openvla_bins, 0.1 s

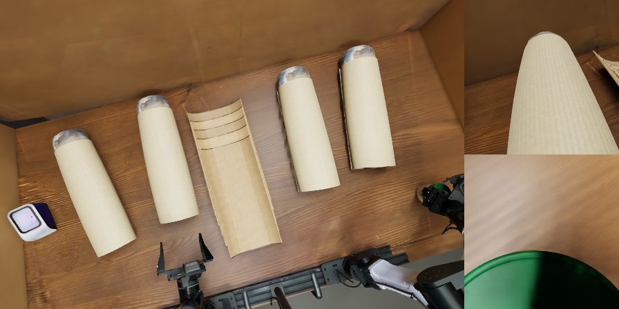R 674 132 960, 15 -30 94, 95 31 -5, 64. L -144 250 818, -21 -95 21, 94 -15 29, 103. Camera 1034, 0 -16 -99

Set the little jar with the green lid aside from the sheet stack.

128 128 131 128 128 128 146 128 128 128 128 128 128 255
